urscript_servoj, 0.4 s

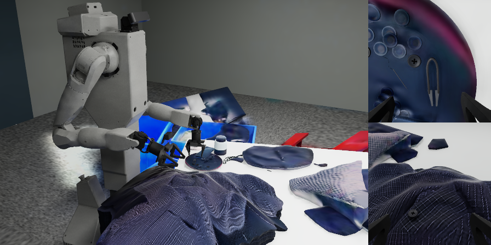R joints 30 -4 -4 126 -4 -25 1, 453 -256 289, 94 -1 -33, 0 -100 1, 89. L joints -18 21 -1 -103 -58 13 80, 353 295 55, 3 -17 -98, -99 -16 0, 75. Camera 962 -1594 994, -32 88 -34, 94 34 0
servoj([0.5207, -0.0665, -0.0658, 2.2012, -0.0714, -0.4442, 0.0162]) # right
rq_move(2) # right
servoj([-0.3139, 0.3734, -0.0101, -1.7902, -1.0177, 0.2262, 1.4032]) # left
rq_move(43) # left

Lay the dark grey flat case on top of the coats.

servoj([-0.2665, 0.5787, -0.0409, -1.7531, -0.9784, 0.0211, 1.4226]) # left
rq_move(0) # left
